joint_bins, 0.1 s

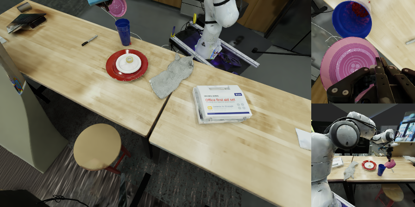R joints -20 20 -16 -83 -14 99 81, 493 -427 223, -26 -25 -93, 89 -43 -13, 4. Camera 875 428 724, -32 -36 -88, -75 66 1

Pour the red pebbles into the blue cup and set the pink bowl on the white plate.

129 129 129 131 132 124 128 1
